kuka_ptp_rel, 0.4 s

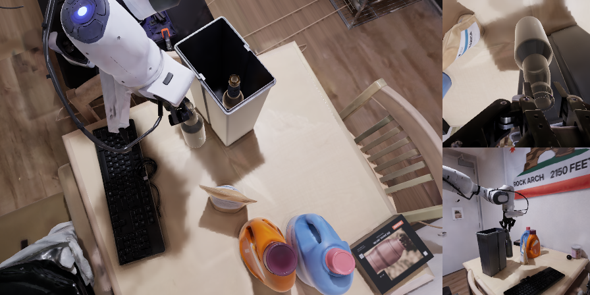R joints -30 5 28 -102 13 111 -87, 607 20 357, 8 24 -97, -98 20 -3, 28. Camera 897 -20 1023, -25 11 -96, 42 91 -1

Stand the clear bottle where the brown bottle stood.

PTP_REL {A1 0.82, A2 2.94, A3 -0.34, A4 -3.11, A5 -0.70, A6 5.00, A7 -0.70}
GRIP(0.4)
